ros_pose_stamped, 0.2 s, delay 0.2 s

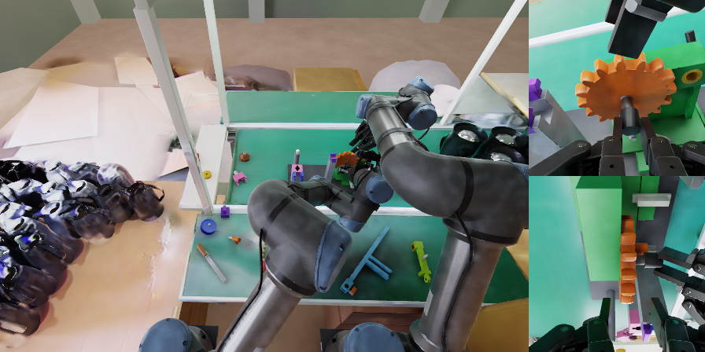R 687 -328 191, -2 50 -86, -100 0 2, 36. L 637 -317 120, 82 1 -58, -11 -98 -18, 18. Camera -85 -1 914, 65 2 -76, 3 -100 -1
right_pose: {position: {x: 0.6867, y: -0.3281, z: 0.1914}, orientation: {x: -0.681, y: 0.684, z: 0.190, w: 0.178}}
right_gripper: {position: 0.0361}
left_pose: {position: {x: 0.6375, y: -0.3173, z: 0.1204}, orientation: {x: -0.883, y: 0.089, z: -0.457, w: 0.054}}
left_gripper: {position: 0.0182}

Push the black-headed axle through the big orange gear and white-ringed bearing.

right_pose: {position: {x: 0.6867, y: -0.3282, z: 0.1915}, orientation: {x: -0.681, y: 0.684, z: 0.190, w: 0.178}}
left_pose: {position: {x: 0.6417, y: -0.3175, z: 0.1205}, orientation: {x: -0.883, y: 0.090, z: -0.457, w: 0.055}}
left_gripper: {position: 0.0001}
